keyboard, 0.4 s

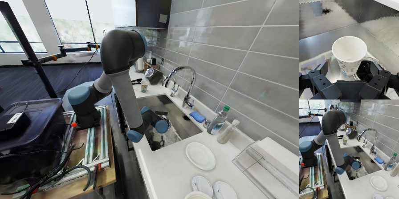R 118 619 621, 7 58 81, 100 0 -9, 85. Camera 565, 3 56 83, 100 -5 0

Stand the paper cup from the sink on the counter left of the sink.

> d1 f13 w13
